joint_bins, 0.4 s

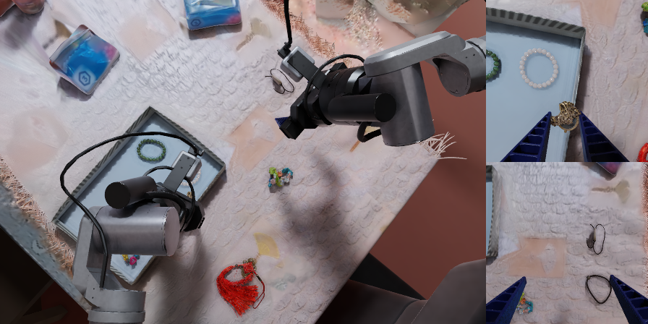R joints -35 -73 40 -131 -42 74 -24, 391 -260 148, 54 0 -84, 0 -100 0, 103. L joints -66 35 -58 -75 72 68 117, 436 27 69, 7 -34 -94, -97 -22 1, 36. Camera 284 27 861, 14 -17 -97, -76 -65 0

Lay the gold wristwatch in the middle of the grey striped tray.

128 128 128 128 128 128 128 255 118 114 137 187 110 116 63 0
